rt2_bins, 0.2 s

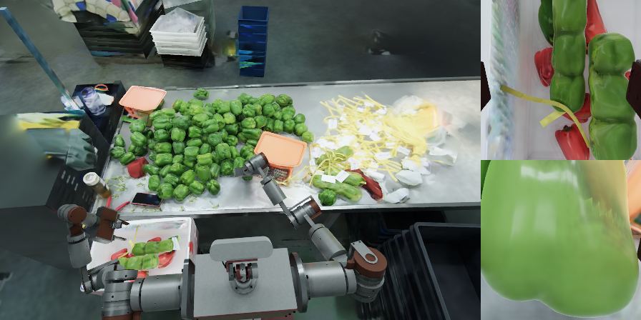R 666 -67 55, 43 -1 -90, -1 -100 0, 83. L 335 572 139, 1 -44 -90, -100 0 -1, 72. Camera -134 -2 1368, 57 -2 -82, -7 -100 -3

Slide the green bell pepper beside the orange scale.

0 128 128 127 128 128 128 1 128 128 128 128 128 128 40
